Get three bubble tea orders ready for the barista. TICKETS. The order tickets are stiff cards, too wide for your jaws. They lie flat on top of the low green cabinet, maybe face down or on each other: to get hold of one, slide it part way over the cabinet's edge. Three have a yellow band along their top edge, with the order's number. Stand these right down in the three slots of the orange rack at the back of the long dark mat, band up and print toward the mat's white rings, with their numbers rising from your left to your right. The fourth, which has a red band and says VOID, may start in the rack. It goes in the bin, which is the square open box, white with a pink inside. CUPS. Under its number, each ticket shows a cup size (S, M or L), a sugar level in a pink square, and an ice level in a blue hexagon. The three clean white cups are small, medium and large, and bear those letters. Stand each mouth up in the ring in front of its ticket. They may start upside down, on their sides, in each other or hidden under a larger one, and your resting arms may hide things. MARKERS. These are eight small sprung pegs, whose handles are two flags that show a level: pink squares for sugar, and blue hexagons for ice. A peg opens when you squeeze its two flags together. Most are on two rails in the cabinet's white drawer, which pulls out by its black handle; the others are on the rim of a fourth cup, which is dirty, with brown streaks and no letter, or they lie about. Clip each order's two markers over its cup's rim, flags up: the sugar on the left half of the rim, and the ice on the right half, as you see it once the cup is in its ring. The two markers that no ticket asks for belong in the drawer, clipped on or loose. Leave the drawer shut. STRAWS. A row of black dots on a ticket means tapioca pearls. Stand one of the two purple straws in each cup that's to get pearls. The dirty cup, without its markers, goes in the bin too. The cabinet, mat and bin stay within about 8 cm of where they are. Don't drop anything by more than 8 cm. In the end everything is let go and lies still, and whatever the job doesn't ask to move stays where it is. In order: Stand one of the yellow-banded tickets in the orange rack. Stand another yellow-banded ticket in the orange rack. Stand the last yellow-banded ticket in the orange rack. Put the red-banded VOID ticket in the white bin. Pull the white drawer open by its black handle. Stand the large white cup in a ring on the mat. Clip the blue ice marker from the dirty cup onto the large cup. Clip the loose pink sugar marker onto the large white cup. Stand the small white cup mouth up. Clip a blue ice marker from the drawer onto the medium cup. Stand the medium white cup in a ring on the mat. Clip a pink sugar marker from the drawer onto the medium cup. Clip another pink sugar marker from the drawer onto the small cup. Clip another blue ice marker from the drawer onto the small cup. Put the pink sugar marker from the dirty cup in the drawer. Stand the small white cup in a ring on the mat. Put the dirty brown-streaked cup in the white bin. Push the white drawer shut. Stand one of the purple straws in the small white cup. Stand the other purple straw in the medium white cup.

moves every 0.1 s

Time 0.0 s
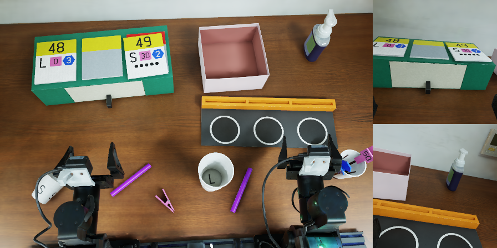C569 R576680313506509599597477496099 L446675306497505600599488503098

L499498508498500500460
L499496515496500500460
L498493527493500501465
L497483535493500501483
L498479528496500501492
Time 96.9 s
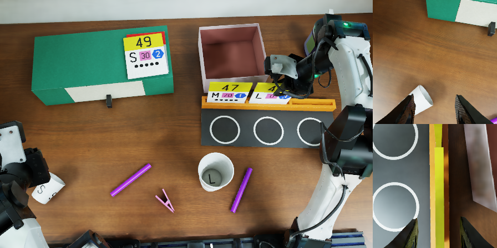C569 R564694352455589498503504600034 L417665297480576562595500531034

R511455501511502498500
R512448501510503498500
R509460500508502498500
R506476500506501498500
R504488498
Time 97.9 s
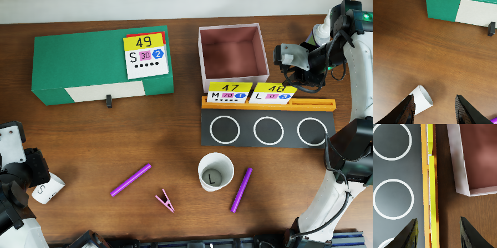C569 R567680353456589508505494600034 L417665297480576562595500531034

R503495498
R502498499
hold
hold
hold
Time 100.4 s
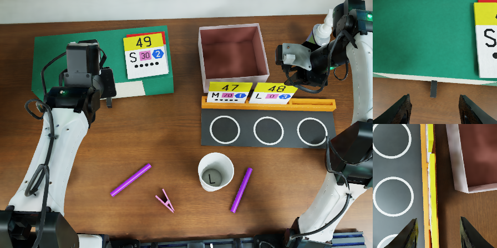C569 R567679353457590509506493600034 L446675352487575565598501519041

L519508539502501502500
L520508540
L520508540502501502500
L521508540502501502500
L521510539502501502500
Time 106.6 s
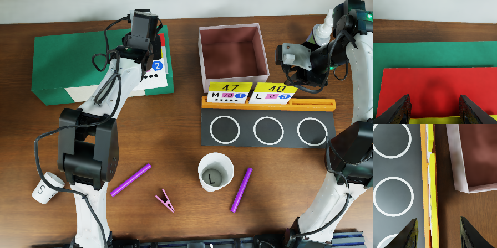C569 R567679353457590509506493600035 L471693391491568572599501511041

L502501497
L501500498
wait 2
L501500501
L500499504
L500497506
L500494509
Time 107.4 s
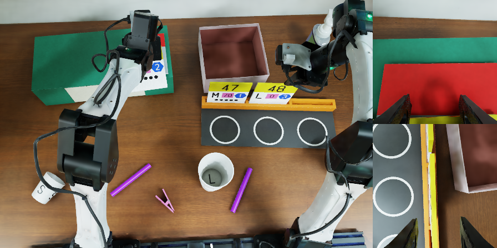C569 R567679353457590509506493600035 L471693390491570571599502511041

L500489511
L500484515
L500476515504500499500
L500473513504500499500
L499481511503500499500
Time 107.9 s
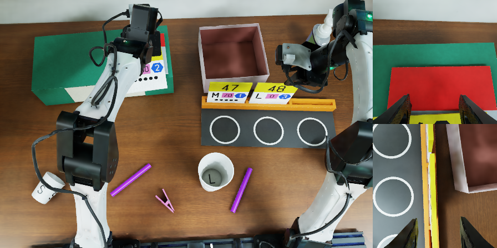C569 R567679353457590509506493600035 L471687390491571570599502511041

L499485512504500499500
L499489512504500499500
L499490512504500499500
L499490512504500499500
L499490512504500499500
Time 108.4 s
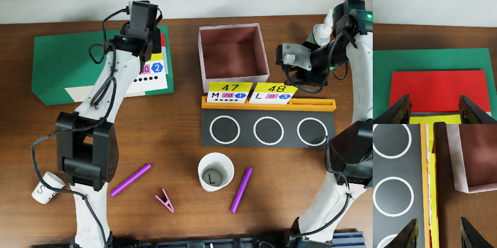C569 R567679353457590509506493600035 L471684391492570571599501510041

L499495509
L499502506
L499505504
L499504503
L499500502
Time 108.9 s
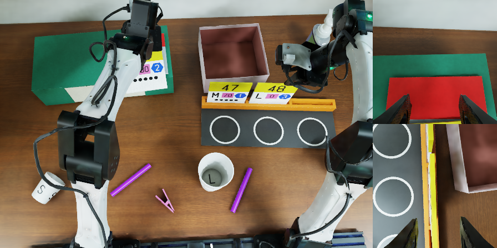C569 R567679353457590509506493600035 L472685392492570571599500510041

L499497502
L498497501
L498497501
L498498500
L499498500
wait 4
L499494488501499495532
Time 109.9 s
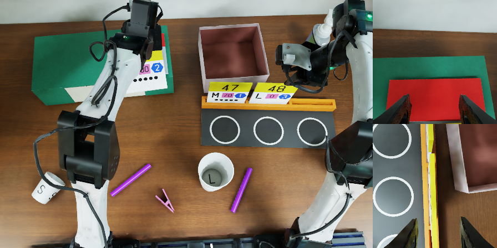C569 R567679353457590509506493600035 L472684393493569572600500510049

L500488476501498489532
L499486461500497484515
L500477455502496480500
L502475459504497481500
L502482456503497480500
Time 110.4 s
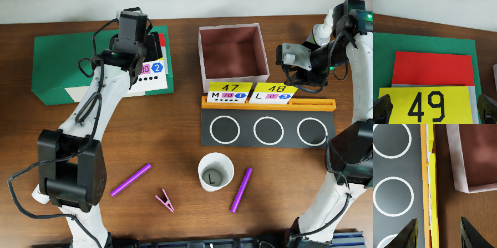C569 R567679353457590509506493600035 L471680381503567574598483512072

L502491453501497480500
L501497454499497481500
L500497455499497480500
L500496453500497479500
L500498456500497480500
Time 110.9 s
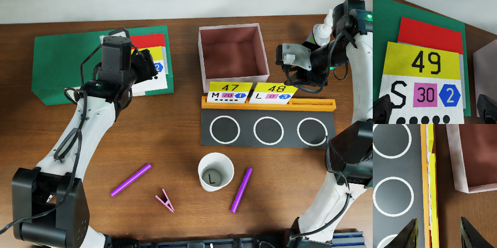C569 R567679353457590509506493600035 L470678364514563576591462515072

L501499455500497479500
L500502453499498478500
L500505459498498481500
L499504460499498479500
L499506458500498476500
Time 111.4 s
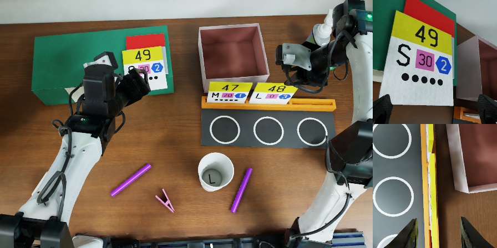C569 R567679353457590509506493600035 L467677350525555579579441516072

L497509455499498473500
L498509457498498472500
L500509464498499471500
L500511469497500471500
L501513477497500471500
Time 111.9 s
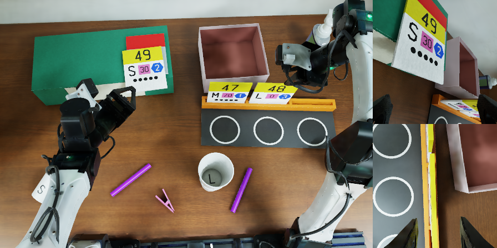C569 R567679353457590509506493600035 L463677339537540584555418515072

L501514482497500470500
L502516489496501470500
L501522494494501470500
L502529501492501471500
L503531503490501472500
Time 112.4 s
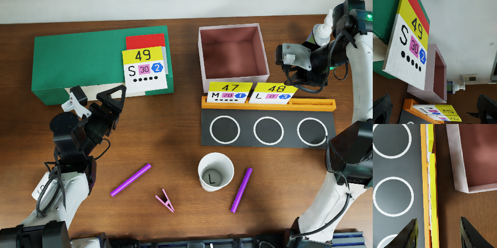C569 R567679353457590509506493600035 L460678341545519587526404508072

L504528501490502478500
L504525499490502482500
L504521499492501486500
L504520499493501488500
L503518499493501489500
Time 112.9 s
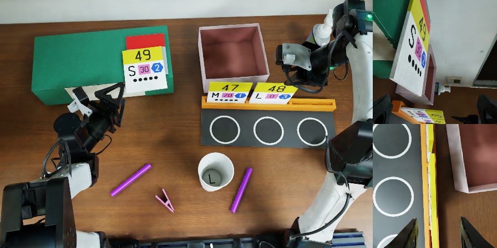C569 R567679353457590509506493600035 L460683345548513587508401511072

L503517499494501490500
L503514500495501491500
L502514501495501492500
L502511500495501493500
L502507499496501495500
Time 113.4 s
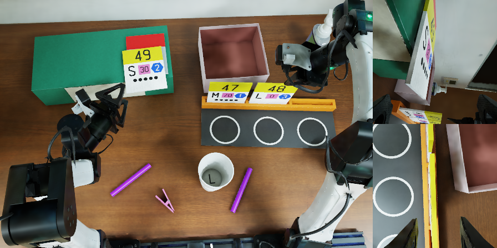C569 R567679353457590509506493600035 L460688347549512587501401514072

L502503499498501496500
L502501499499501497500
L502502498498501497500
L502502498498501498500
L502502498
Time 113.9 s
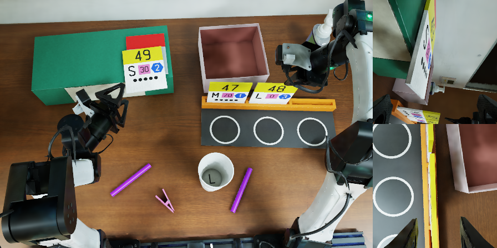C569 R567679353457590509506493600035 L460688347549512586498401514072

L501502498
L501502498
L501502499
L500502499
L500502499
L500502499
L500502499
L500502499
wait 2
L503503505
L506505511
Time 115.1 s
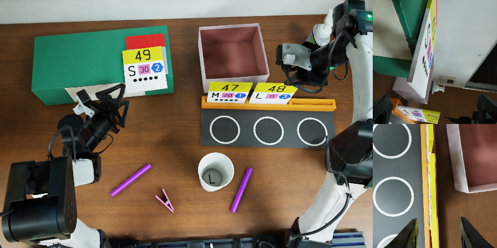C569 R567679353457590509506493600035 L460689347550513586498401516072

L509504517
L509498520
L509494520502499500500
L506495515
L505496513
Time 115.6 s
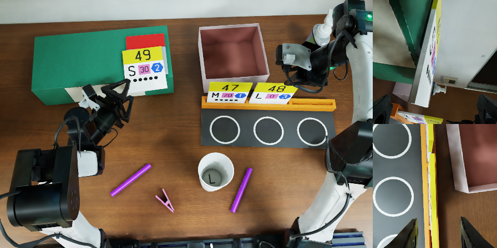C569 R567679353457590509506493600035 L463690351551513585498401517072

L506497512
L506497514
L507497514
L506497514
L506497512
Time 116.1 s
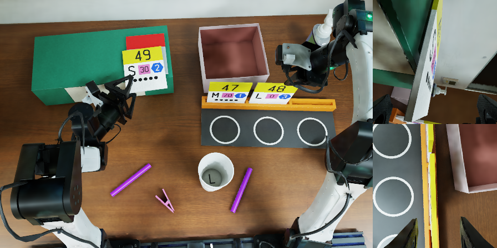C569 R567679353457590509506493600035 L465691355551513585498401517072

L504496510
L503496507
L502496506
L503496506
L503496506
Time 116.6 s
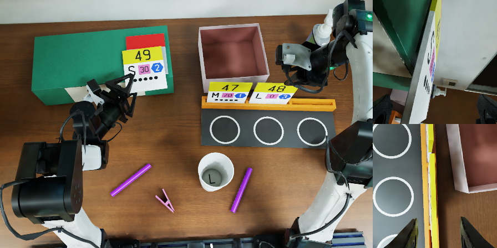C569 R567679353457590509506493600035 L465690356550513585498401516072

L502497505
L500499503
hold
hold
hold
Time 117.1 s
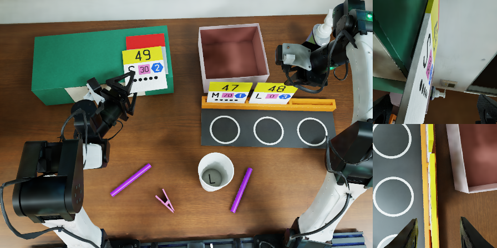C569 R567679353457590509506493600035 L465690357549513586498401516072

L501500500500500500491
L501500500500500500491
L500500500500500500482
L500500500500500500482
L500500500500500500482
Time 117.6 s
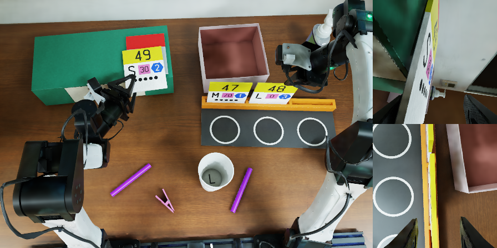C569 R567679353457590509506493600035 L465690357549513586498401516046

L500500500501500500482
L500500500500500500482
L500499500501500500482
L500498500501500500482
L500498500501500500485
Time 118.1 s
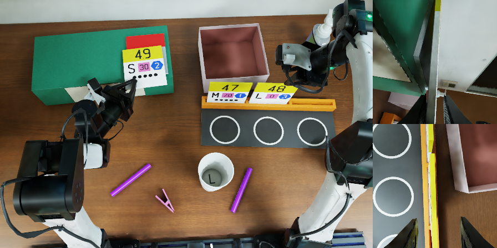C569 R567679353457590509506493600035 L465690357549513586498401516011

L500498500501500500489
L500498499501500500492
L500500499500500500494
L500501499500500500495
L500501499500500500495
L500497499
L500494499
L500490499
L500485499
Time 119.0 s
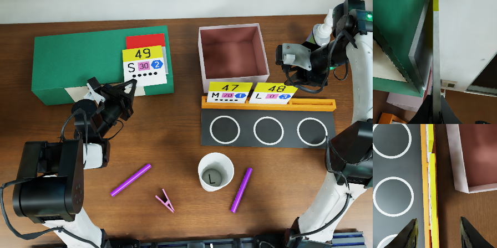C569 R567679353457590509506493600035 L465689357549513586498401516005

L500481499
L500478500
L500479501
L500481501504500500495
L500484501503500500495
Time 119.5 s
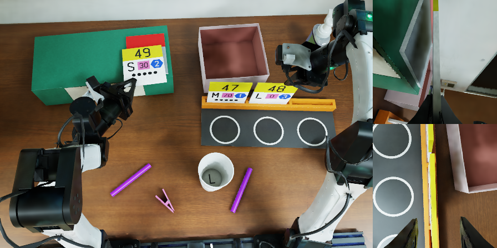C569 R567679353457590509506493600035 L465687356549515586497402518005

L500486501
L500485501503500500495
L500485502504500500495
L500487502504500500495
L500493501
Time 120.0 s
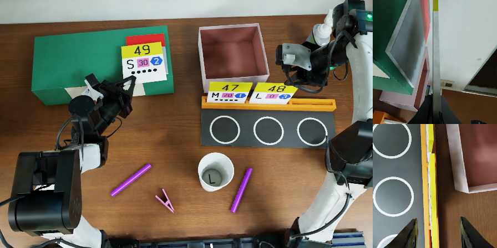C569 R567679353457590509506493600035 L465685357549513586497401516005

L500497500
L500498500
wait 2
L500496499503503504495
L501493499506506507495
L504490497511509512495
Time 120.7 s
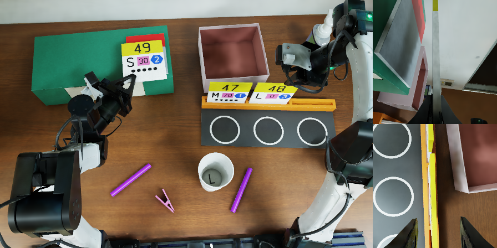C569 R567679353457590509506493600035 L466682357551511585500401512005

L507491495513512516495
L509493492515513518495
L509492491517514519495
L511494489517514519495
L513494488518514519495
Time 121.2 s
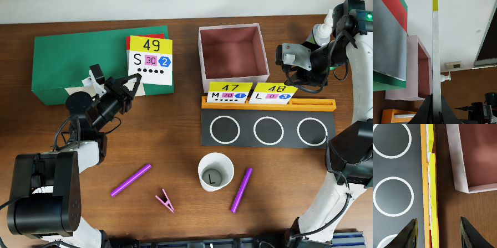C569 R567679353457590509506493600035 L471679355561507579520402493005

L515495487519514519495
L517495486520514518495
L520496484521514518495
L522496483521514517495
L525498481521515517495
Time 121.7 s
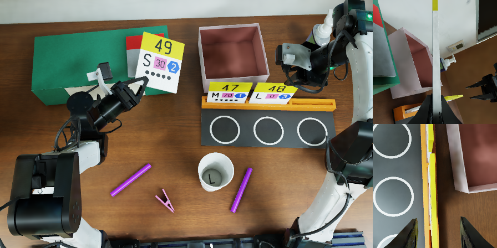C569 R567679353457590509506493600035 L477676351571503571536413468005

L526498480521515517495
L526499479522514516495
L526499479522514515495
L526501478522513515495
L525503478522513515495
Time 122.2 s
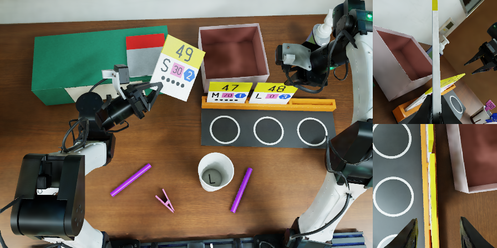C569 R567679353457590509506493600035 L487673345581500559543432441005

L525503477523513514495
L524504477523513513495
L523505477522512513495
L522507478522512512495
R490495493503496502500 L521507479522512512495
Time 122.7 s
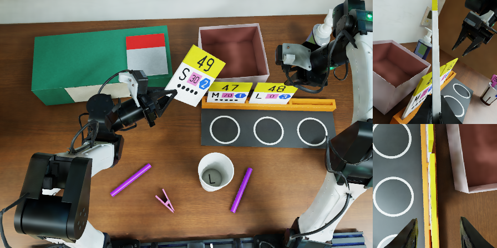C569 R567680352457590509506493600035 L496671339588496547541459419005

R480490487505492504500 L520507480523512511495
R472479479507489508500 L518509482521511510495
R467464478512488510500 L515509485520511509495
R467458479514489511500 L512510488517509508495
R467458478513490512500 L511511490516509507495
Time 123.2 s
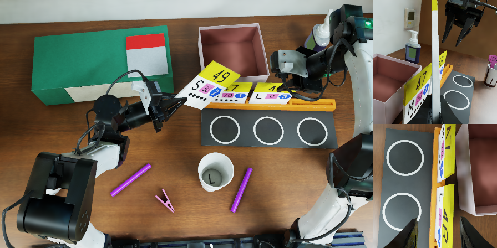C569 R559673346448585509497487599035 L502671333593495536535486407005

R466462477510490513500 L511513491516509506495
R466466476509491513500 L510515492515509506495
R464468474507491514500 L509518492514509506495
R463469472506492515500 L508517493514509506495
R465471473506492515500 L508517493514509505495
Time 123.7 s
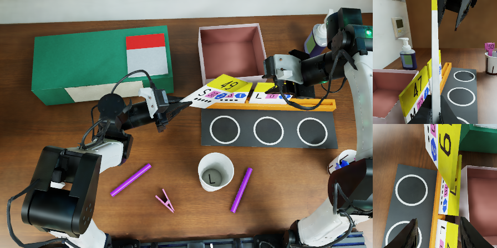C569 R547663338434575510491479597035 L505671331596494527527508404005

R473478479505494511500 L506516494510507504495
R476483483504495509500 L505518494508507504495
R477488485502495508500 L503517496506506504495
R477490484500495507500 L503517496506506503495
R480490486501495506500 L502517496505505503495
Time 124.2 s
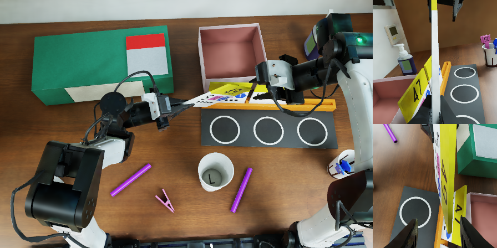C569 R539660333427568506486477596035 L506672330598494521522521405005

R483490487501496505500 L502518497503505503495
R485490488501497505500 L502517497502504502495
R486491488501498504500 L502516498502504502495
R487491488501498504500 L502517497501504502495
R488491488501498504500 L502516497501504502495
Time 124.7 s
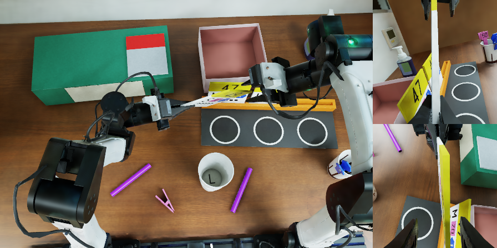C569 R535660331424565502484478596035 L507673330598494518519527406005

R489491489501498504500 L501516497500504502495
R491491491501499503500 L501515498499503502495
R493492492 L501515498499503502495
R495492493 L501514498498503502495
R496492493 L501515498497503502495
